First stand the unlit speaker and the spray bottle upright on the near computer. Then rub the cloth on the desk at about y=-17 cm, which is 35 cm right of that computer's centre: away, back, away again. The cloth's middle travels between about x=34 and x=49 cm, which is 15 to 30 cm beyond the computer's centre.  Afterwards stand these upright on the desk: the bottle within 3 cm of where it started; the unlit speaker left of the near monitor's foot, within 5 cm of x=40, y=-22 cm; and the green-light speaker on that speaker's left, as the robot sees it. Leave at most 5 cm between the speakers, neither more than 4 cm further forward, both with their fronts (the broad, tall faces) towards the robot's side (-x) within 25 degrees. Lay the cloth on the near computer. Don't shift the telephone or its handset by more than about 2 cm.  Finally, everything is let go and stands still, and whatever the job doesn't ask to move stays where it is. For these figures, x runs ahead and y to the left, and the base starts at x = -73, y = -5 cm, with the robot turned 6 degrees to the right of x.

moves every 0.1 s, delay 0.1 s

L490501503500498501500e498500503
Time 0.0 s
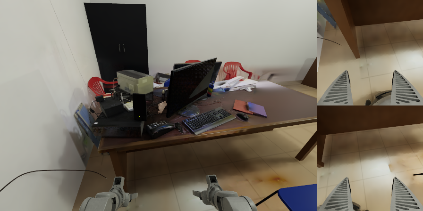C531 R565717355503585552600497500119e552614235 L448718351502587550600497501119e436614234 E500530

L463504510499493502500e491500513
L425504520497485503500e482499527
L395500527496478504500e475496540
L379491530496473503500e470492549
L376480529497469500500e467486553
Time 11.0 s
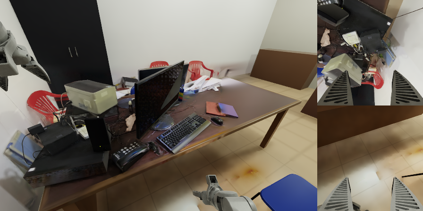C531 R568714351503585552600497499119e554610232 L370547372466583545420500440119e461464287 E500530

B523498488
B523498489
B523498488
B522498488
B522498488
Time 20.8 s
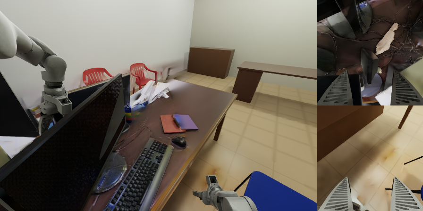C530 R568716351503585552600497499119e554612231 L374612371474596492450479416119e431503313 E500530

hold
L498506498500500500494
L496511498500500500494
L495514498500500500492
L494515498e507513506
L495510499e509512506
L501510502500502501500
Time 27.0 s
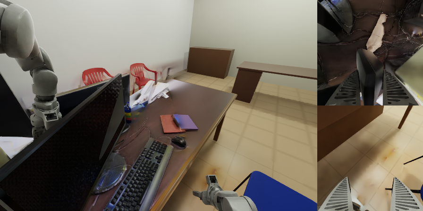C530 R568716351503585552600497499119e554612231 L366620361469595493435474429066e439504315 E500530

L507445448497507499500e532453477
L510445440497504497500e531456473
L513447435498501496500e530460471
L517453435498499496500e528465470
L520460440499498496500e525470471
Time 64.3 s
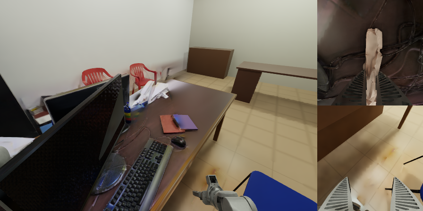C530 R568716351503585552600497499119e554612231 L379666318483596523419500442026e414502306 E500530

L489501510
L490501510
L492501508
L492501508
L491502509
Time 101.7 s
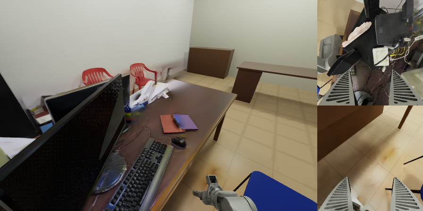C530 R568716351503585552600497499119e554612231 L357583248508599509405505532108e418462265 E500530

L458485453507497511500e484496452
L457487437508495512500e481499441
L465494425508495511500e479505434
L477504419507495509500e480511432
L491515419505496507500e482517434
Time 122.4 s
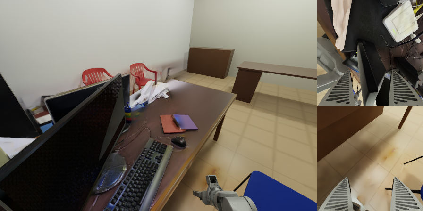C530 R568716351503585552600497499119e554612231 L390611243526588540442481579107e408468211 E500530

L499501501501499500494e497500506
L500500499500499500488
L500500500500499500488
L500500500500500500488
L499500500500500500488
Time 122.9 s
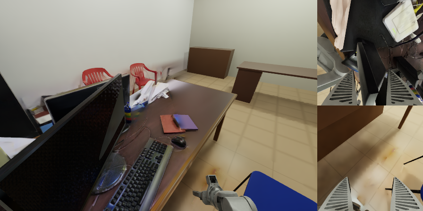C530 R568716351503585552600497499119e554612231 L390611244526588541441480578088e407469213 E500530

L499500500500500500488
L500500500500500500488
L500500500500500500488
L501500500500500500488
L501500499499500500488
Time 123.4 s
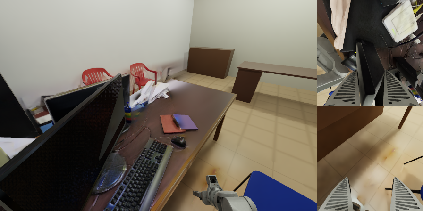C530 R568716351503585552600497499119e554612231 L389611244525588541441480578070e407469213 E500530

L501500499499500500494
L500500499500500500494
L500495500500500500494
L500489500500500500504
L500487501
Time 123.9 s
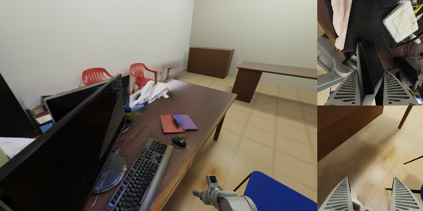C530 R568716351503585552600497499119e554612231 L390610244525588540441481578069e408468214 E500530

L500492501
L499496502
L499498502
L500498502
L500498502
L500498502
L500499502
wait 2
L500497506e499499505
L500492521501499499500e497495520
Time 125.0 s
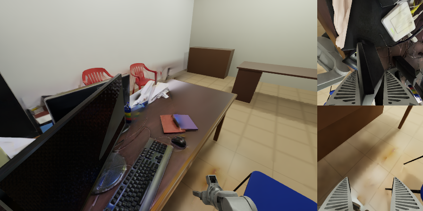C530 R568716351503585552600497499119e554612231 L390607244525588541441481578069e409466215 E500530

L501488539502497497500e493493539
L504489553502496495500e490495556
L509494559502494494500e489499566
L512501558501492493500e490505571
L512509552499491493500e491511569
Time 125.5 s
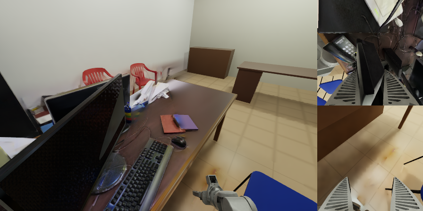C530 R568716351503585552600497499119e554612231 L390602270527583548434480572069e406465237 E500530

L511515543498491493500e492516561
L509516529498492495500e493517547
L506513515498495497500e495512529
L503507503499498498500e497506512
L501502499
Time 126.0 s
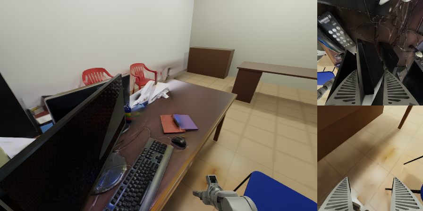C530 R568716351503585552600497499119e554612231 L394606288528582550424487564069e403470261 E500530

hold
hold
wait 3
L490507503498500502500e498505509
L468525514496500505500e492520527
L445545527494499508500e484539544
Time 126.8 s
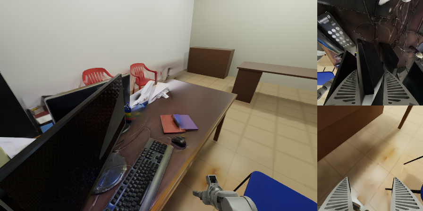C530 R568716351503585552600497499119e554612231 L393607288528582550424487564069e403471263 E500530

L438559533494498509500e481552549
L446559530495497508500e483553541
L464544517497497505500e488540525
L484522502498499502500e494520510
L496508497
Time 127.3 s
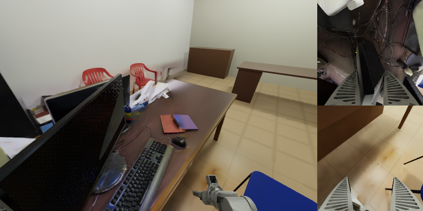C530 R568716351503585552600497499119e554612231 L369629306516587546425480563069e396491282 E500530

hold
hold
hold
L500501501
L499503500
L499503500
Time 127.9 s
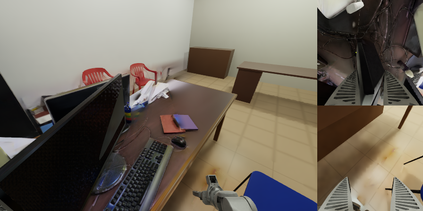C530 R568716351503585552600497499119e554612231 L368632305516588546425481563069e395493282 E500530

L500503500
L500503500
L500503499
L499503499
L499503500
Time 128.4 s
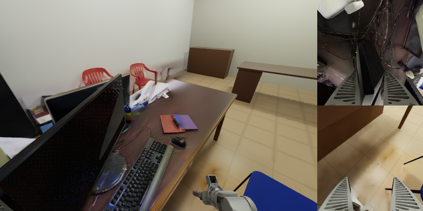C530 R568716351503585552600497499119e554612231 L368633305515588546425481563069e395494282 E500530

L500503500
L500503500
L500503500
L500502500
L500501499500500500539
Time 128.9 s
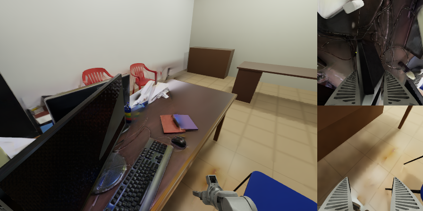C530 R568716351503585552600497499119e554612231 L368634305515588546425481563069e394495282 E500530

L499501500500500500539
L500501499500500500526
L501501499499500500506
L501500499
L499500500
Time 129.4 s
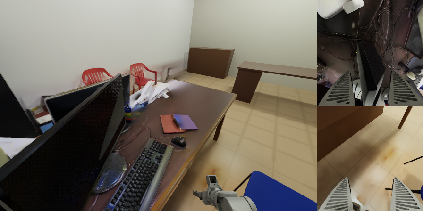C530 R568716351503585552600497499119e554612231 L368634305515588546425481563107e394495282 E500530

hold
hold
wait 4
L498491496e501495497
L492469485e504481489
L488442475500501500500e509466480
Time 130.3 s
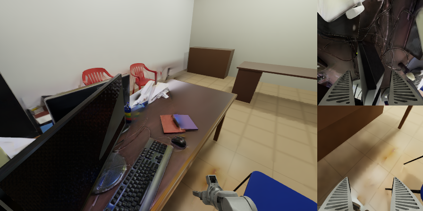C530 R568716351503585552600497499119e554612231 L366632303515588544424481563107e395493281 E500530

L488427471e513458473
L491429474e514461471
L496449484503500500500e510473477
L500476497503500500500e505487489
L501493502
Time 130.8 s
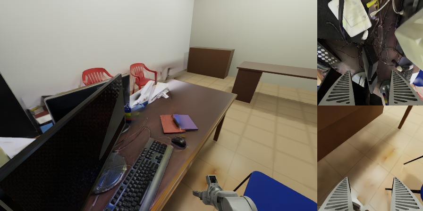C530 R568716351503585552600497499119e554612231 L362605289515588544425482563107e400478271 E500530

L501498501
hold
hold
hold
hold
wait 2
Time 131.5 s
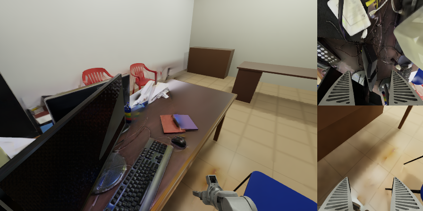C530 R568716351503585552600497499119e554612231 L362604289515588545425481563107e400477270 E500530

hold
hold
hold
hold
hold
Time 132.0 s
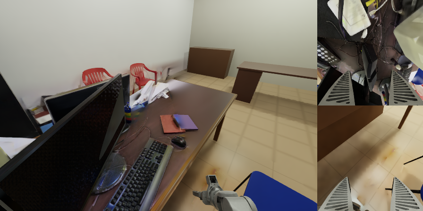C530 R568716351503585552600497499119e554612231 L362604289516588545425481563107e400477270 E500530

hold
